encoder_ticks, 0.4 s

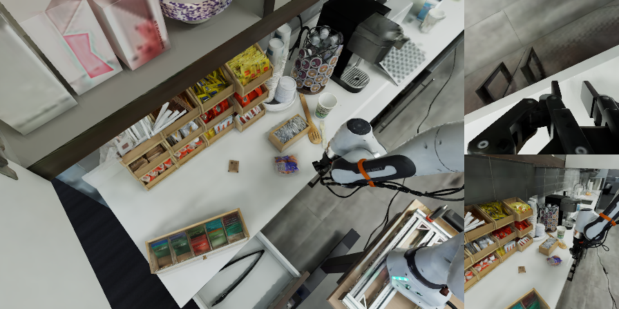R joints 6 11 -11 -146 4 158 16, 455 -46 47, 0 0 -100, 43 90 0, 28. Camera 390 517 1037, 33 -29 -90, -65 -76 0
2113,2168,1924,389,2091,3842,2235,28

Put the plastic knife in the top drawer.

2027,2262,1883,539,2160,3775,2231,29
